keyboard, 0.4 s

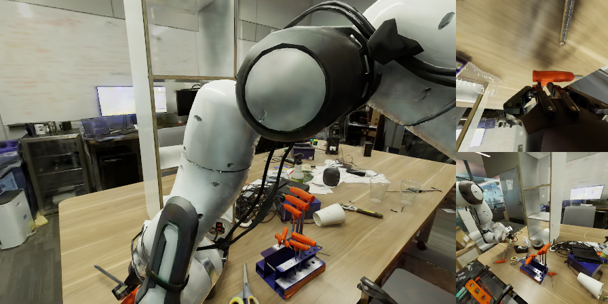R -263 518 480, -49 82 29, -51 0 -86, 18. Camera 573, 0 27 96, 100 0 0

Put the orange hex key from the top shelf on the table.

> f14 w1 x18
